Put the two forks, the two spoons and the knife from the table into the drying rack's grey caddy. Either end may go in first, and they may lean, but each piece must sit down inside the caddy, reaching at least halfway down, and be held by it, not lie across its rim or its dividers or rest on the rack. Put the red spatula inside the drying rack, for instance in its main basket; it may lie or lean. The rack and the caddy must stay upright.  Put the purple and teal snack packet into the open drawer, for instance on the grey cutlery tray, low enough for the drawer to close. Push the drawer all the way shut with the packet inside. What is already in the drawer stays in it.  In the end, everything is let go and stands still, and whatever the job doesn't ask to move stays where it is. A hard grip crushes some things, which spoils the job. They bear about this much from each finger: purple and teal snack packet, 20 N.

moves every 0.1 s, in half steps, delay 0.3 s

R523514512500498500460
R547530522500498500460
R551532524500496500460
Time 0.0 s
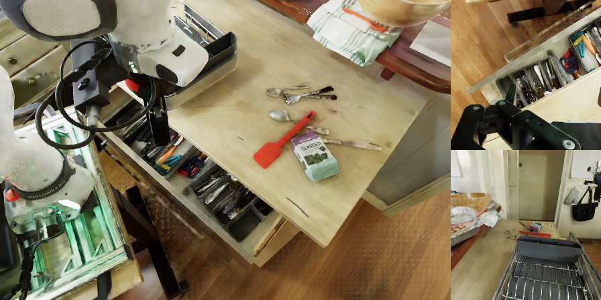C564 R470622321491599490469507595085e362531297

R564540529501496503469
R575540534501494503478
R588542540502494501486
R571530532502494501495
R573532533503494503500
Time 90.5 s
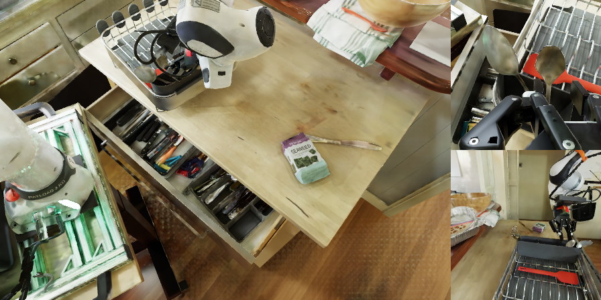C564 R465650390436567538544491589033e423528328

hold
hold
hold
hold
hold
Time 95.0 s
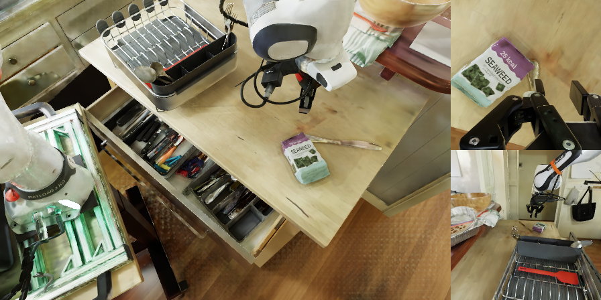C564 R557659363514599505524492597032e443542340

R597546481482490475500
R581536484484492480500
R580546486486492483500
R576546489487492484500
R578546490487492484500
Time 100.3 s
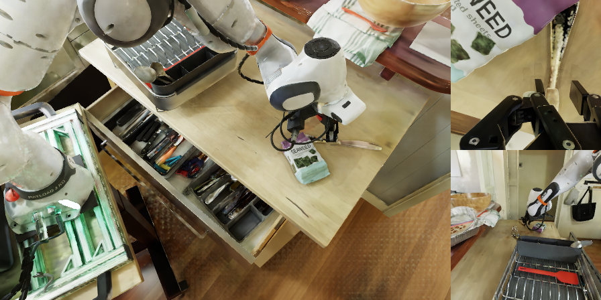C564 R584689356537593494515500599032e462570348

R529532499499498493500
R530526500501498494500
R530520500501498492500
R532516501501498492500
R530514500501498492500
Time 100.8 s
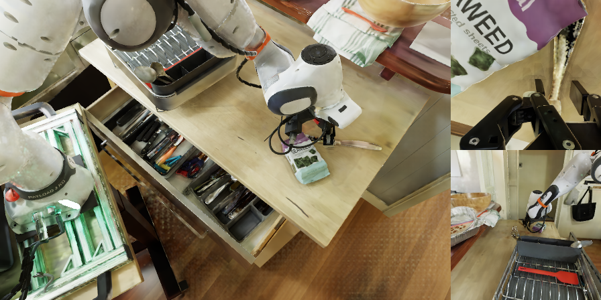C564 R583693356537593494515501599032e463571348

R530514500499498493500
R530512500499498493500
R526512500501498494500
R520510500
R512508498
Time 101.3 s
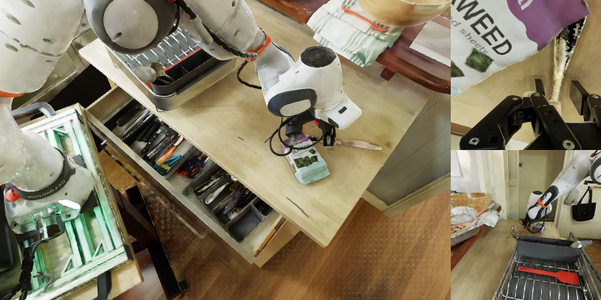C564 R584693356538592494514500599032e464572347

R503506499
R497506501
R495506502
R493506501
R493506501
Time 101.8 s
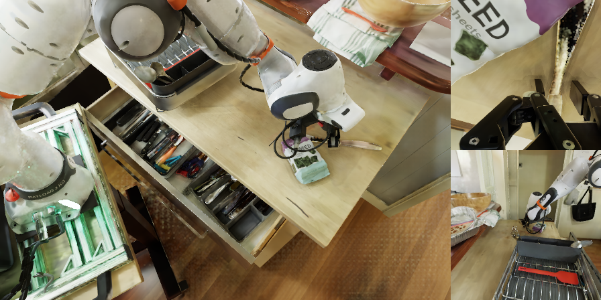C564 R588694355541591495513500599032e465575347

R493506501499502502468
R493504501499502502468
R493504501499502502470
R492506503499502502479
R490506502501502503488
R490506502499502502488
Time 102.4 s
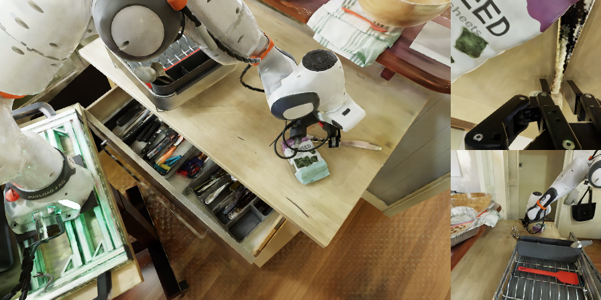C564 R588694355541591495513500599017e465575347

R499496502499502502488
R509486499
R511460500
R513436499
R510438496
R506444492
R499456491
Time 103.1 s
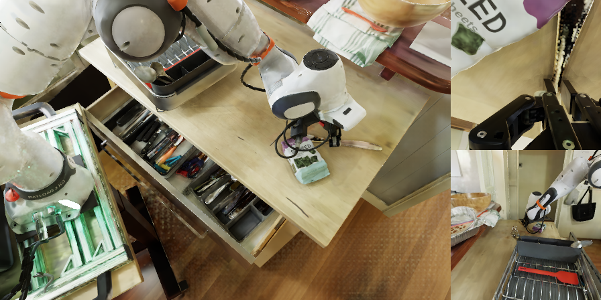C564 R589693356541591495513500599013e465575347

R495464491
R492466492
R494468493
R493476497
R490488498
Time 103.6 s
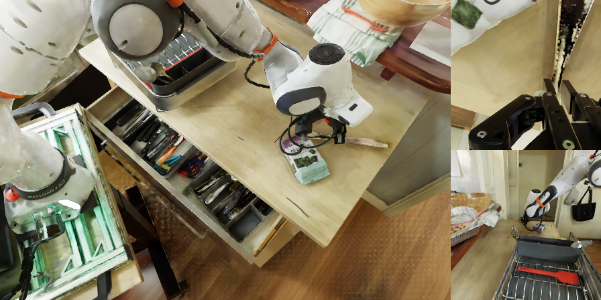C564 R591689356541591495514499599013e465574347

R488500497
R489506495
R493506497
hold
hold
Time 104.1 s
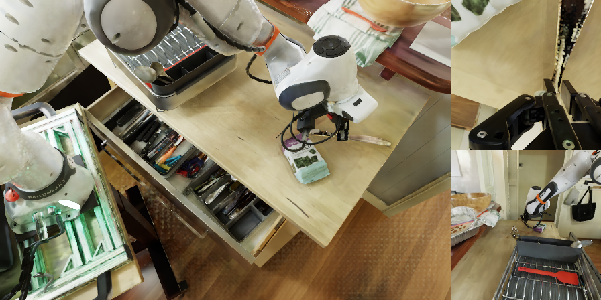C564 R591685356540591494514500599013e464572347

R506496501
R506496501
R506498501
R504500502
hold
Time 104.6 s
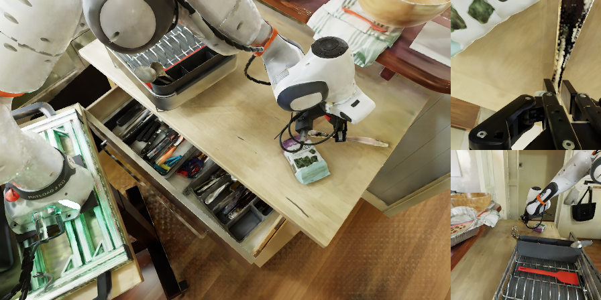C564 R590686355539592494514501599013e463571347

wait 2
R492472503501500503490
R483440508502500505490
R455408518504502510490
R427386528506504518490
R395380538509506525490
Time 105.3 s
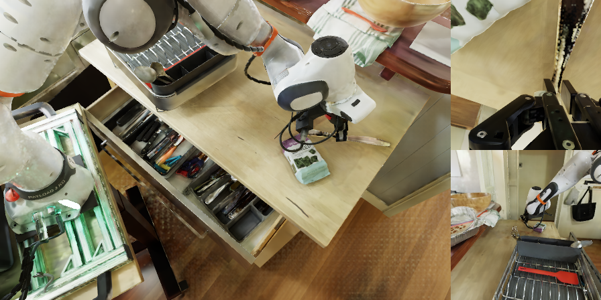C564 R590684355541591494514500599013e463570347

R375384544509508530490
R359396544510508533490
R355406545512508533490
R364424540511508531490
R379436533510508528490
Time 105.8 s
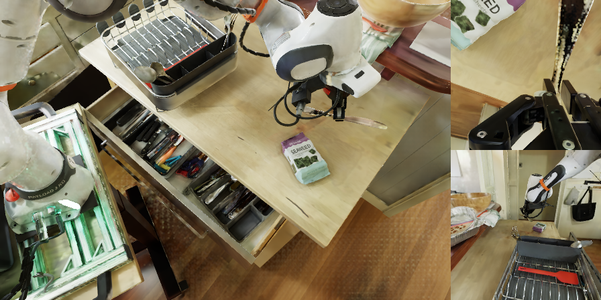C564 R580665362532595497517498598013e454556345

R392446530507508525490
R422462519506504518490
R426462521506504518490
R423460524507506520490
R416452529507508525490
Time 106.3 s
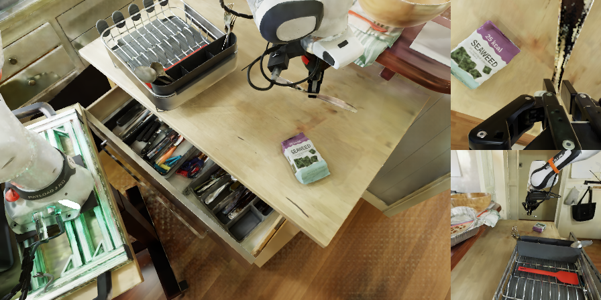C564 R559652370516599501523495597013e442542341

R432458527507506520490
R430454531508506521490
R425452533509506524490
R416450540511508526490
R432458536510506522490
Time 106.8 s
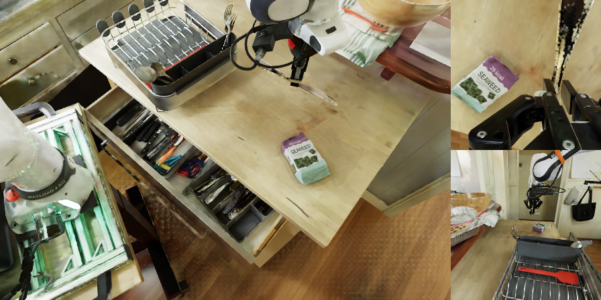C564 R547646374506600504527495596012e436537338

R430456542512506523490
R424454546513508525490
R413450550516510529490
R431456544514508523490
R430454546514508523490
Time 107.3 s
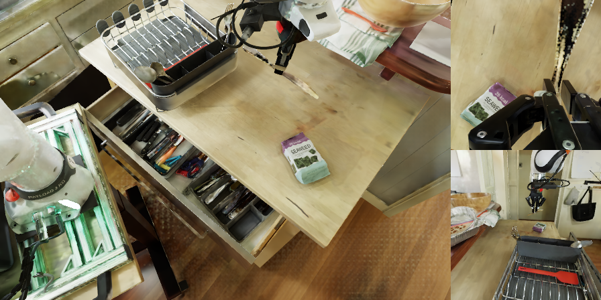C564 R535639378494600506531496595012e432533335

R424454546513508525490
R414450553514510528490
R431458544514508523490
R428456546514508523490
R421454547515508526490
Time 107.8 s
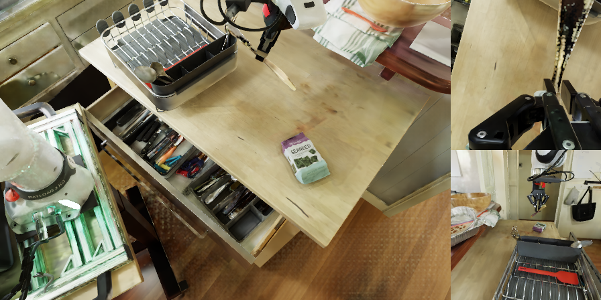C564 R523633383481597512537496593012e429531332

R413450552515510530490
R428456546513508525490
R428456546513508525490
R421454547514510528490
R410452553515510530490
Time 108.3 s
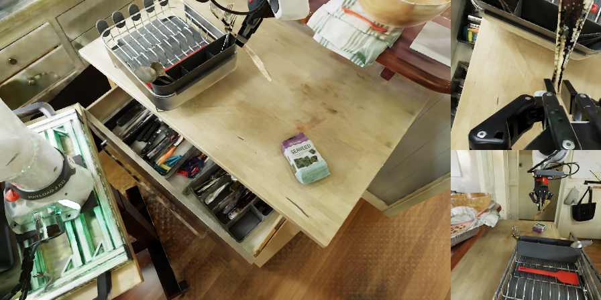C564 R510627389468593518542497591012e426529330

R428458546513508525490
R426456547515508526490
R421454549516510529490
R413452552516512533490
R408454552517512536490
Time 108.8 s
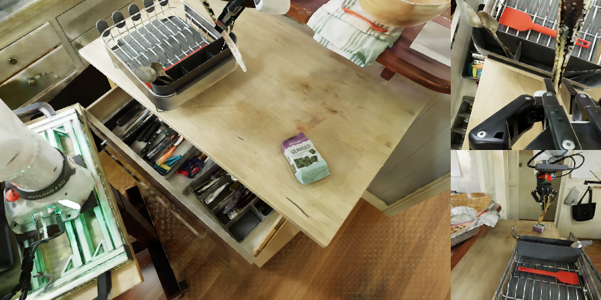C564 R497622395456587524547500588012e424528328

R408454552519514536490
R419462546518512534490
R433468541517512531490
R449480533516510529490
R464488528514510528490
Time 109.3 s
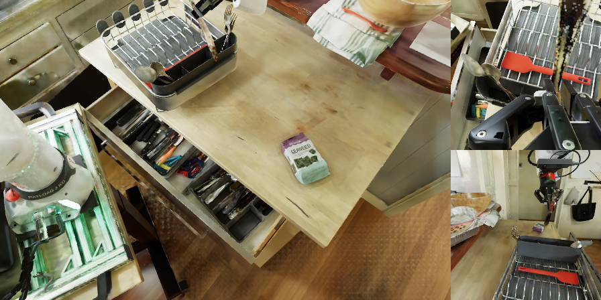C564 R483617401443576533553503585012e421527327

R481512520511508520490
R496534516509506515490
R506560511509504510490
R516578513510502507490
R519560517512502503490
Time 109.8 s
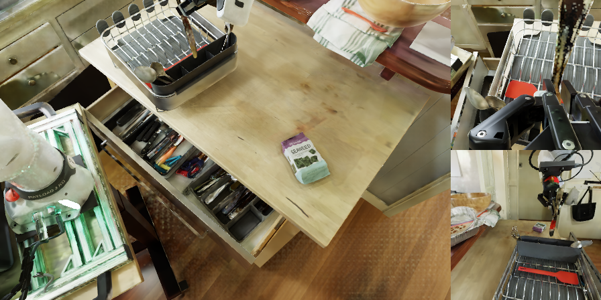C564 R475618404436566539556507582012e421527326

R520558519512500503490
R520550519511500500490
R520548519511500500490
R517534520512500498490
R517528522513502501490
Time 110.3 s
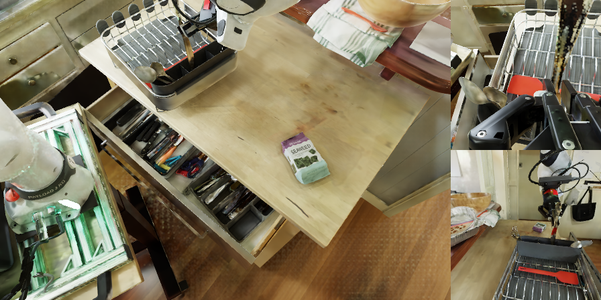C564 R474631402433564539557510581012e425529330

R517524522513502501490
R517520522513502501490
R517520520513500499490
R517518522513500499490
R517516522512502498490
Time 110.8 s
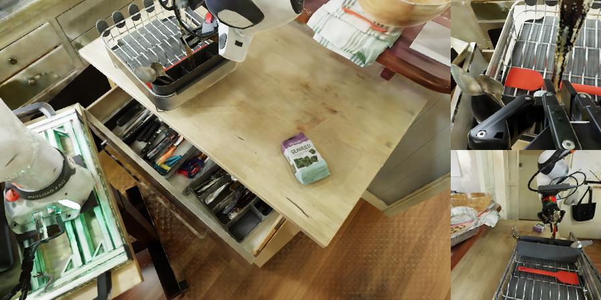C564 R475639401433564539557511581012e428531333

R517516522511502500490
R517516520511502500490
R517510520511502500490
R517504522512500498490
R517500522512500498490
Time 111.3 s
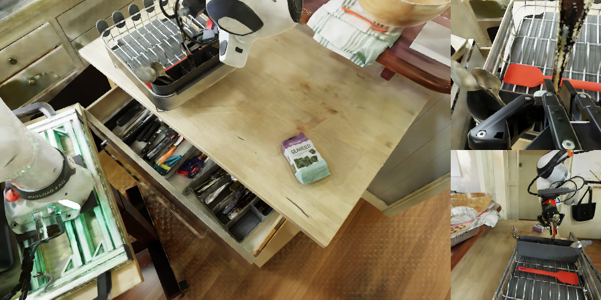C564 R475643401433564539557510581012e430532334

R517498522512500498490
R517496522512502498490
R517496522511502500490
R514496519511502500490
R512498514506500501490
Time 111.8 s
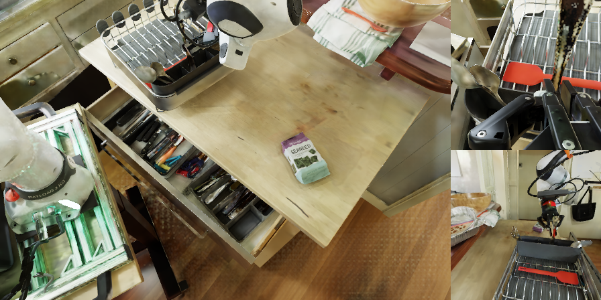C564 R475644401433564539557510581012e430533335

R509498510
R506498507
R503498503
hold
R498498499
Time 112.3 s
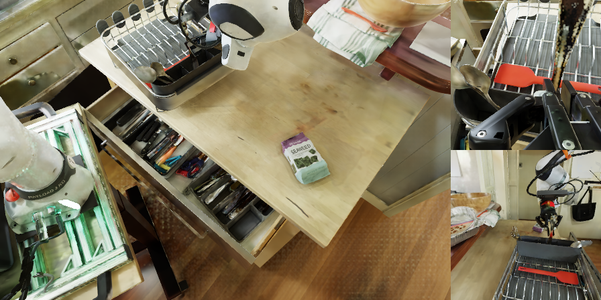C564 R477644404434562542558506581012e431533335

R496496498
R494496498
R497496497
R497498497
hold
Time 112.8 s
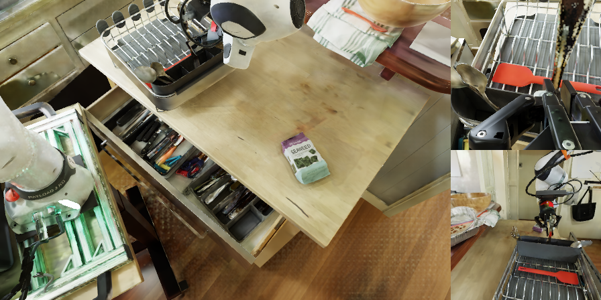C564 R477644404434562542558506582012e432534336

hold
hold
R501498498500500500540
R501498498500500500540
R501498498500500500540
R501500498500500500540
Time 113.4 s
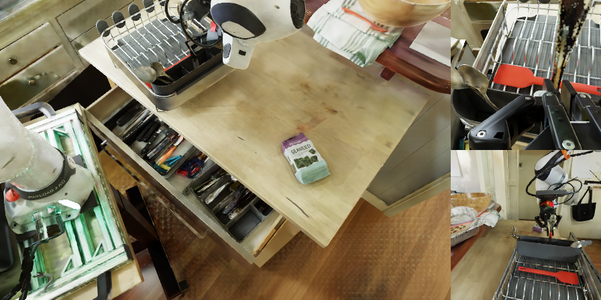C564 R477644404434562542557506582013e432534336

R500500500500500500540
R500500500500500500540
R500500500500500500539
R500500500500500500530
R500500500500500500522
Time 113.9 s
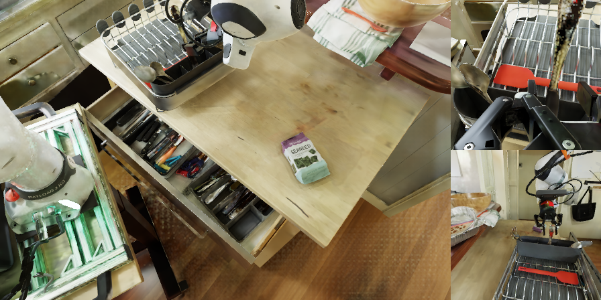C564 R477644404433561542557506582051e432534335

R500500500500500500513
R500500500500500500505
hold
hold
hold
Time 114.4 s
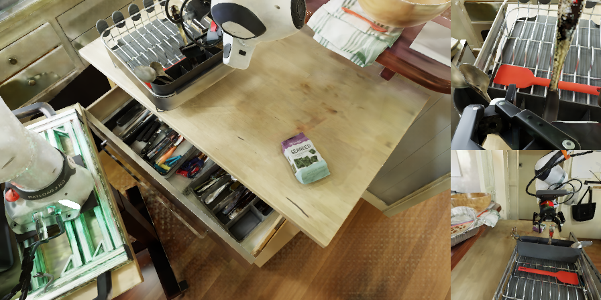C564 R477644404433561542557506582085e432534335

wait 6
R522480485
R542460472
R564450458502494494500
R575448447503488493500
R562462452504484491500
R562476451507478490500
R568488448508470486500
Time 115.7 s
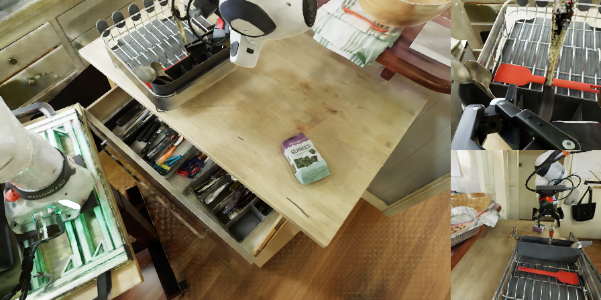C564 R483638401434561543557504582085e433534334

R570496449508468486500
R578502444512464483500
R582506441513458479500
R565510454512466483500
R565514454512464483500
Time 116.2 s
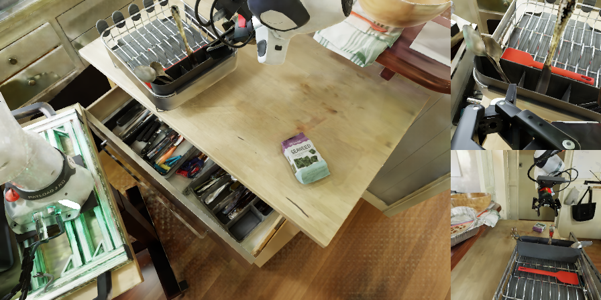C564 R494631392433563539547495588085e437535333

R568518453513460479500
R573522446517454477500
R576522443518450477500
R576526445518450477500
R575530447519448476500
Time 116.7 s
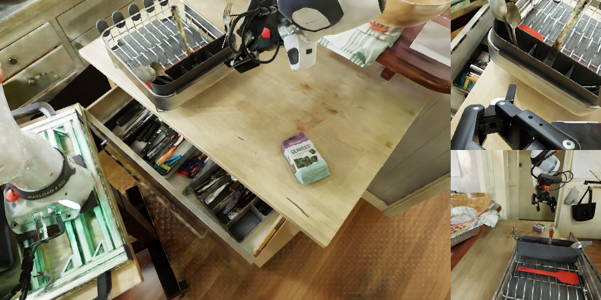C564 R505631383434568532527482595085e444540334

R571534450519448476500
R568534453521448476500
R566536457521448476500
R566538457521450476500
R566540457520450474500
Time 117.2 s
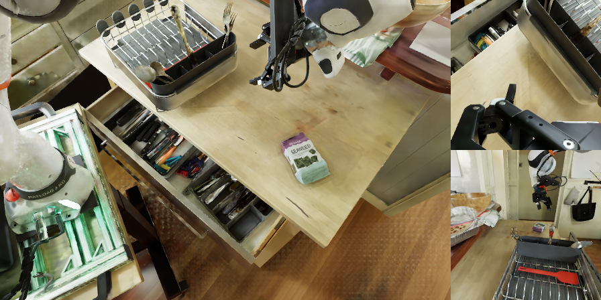C564 R517635373436574522495468594085e450546334

R567542459521450472500
R567542461521450470500
R564542462521450470500
R563542464521450470500
R561542463521450470500
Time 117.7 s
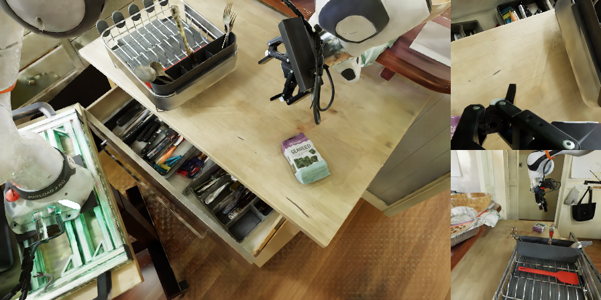C564 R526640365441580515464458583085e455550333

R559544464523450471500
R555546463523450473500
R551548463523452473500
R549550462523452473500
R547550466523450471500
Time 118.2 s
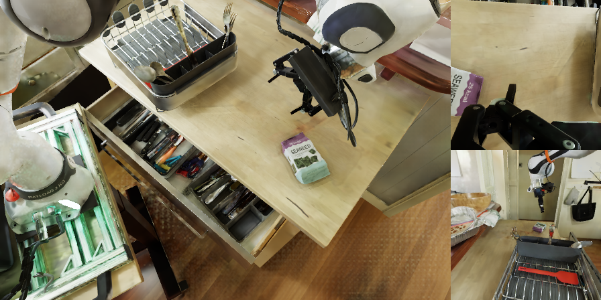C564 R535645358451586511438456565085e456551332

R545548465521450470500
R545548467521450470500
R542548468521450470500
R539548469521450472500
R537548470521450472500
